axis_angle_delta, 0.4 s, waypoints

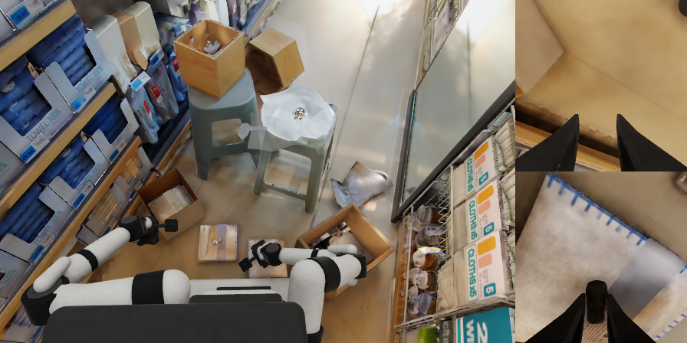R 300 -78 52, 4 3 -100, 85 52 5, 18. L 322 339 261, 0 0 -100, -99 -17 0, 31. Camera -99 -33 1359, 55 -2 -84, -3 -100 1

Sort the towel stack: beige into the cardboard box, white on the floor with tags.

right position: 0.2 0.4 2.8; rotation: 0.66 0.59 0.47 0.3; gripper: 3.4
left position: 0.0 0.0 0.0; rotation: 0.36 -0.20 0.91 0.1; gripper: 3.2
